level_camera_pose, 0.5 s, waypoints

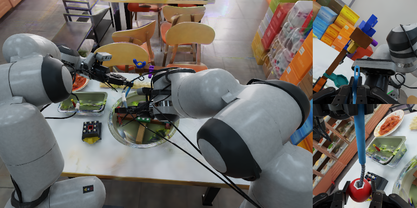R -169 753 575, -89 38 26, 46 68 57, 41. L -118 658 650, 93 18 -31, -15 -59 -79, 10. Camera 952, 0 78 63, 100 0 0
R458688394411538526546568557041 L470665412593518469485441421010

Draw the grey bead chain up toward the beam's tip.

R456692397412539528548563561001 L469664413595517473487445417000
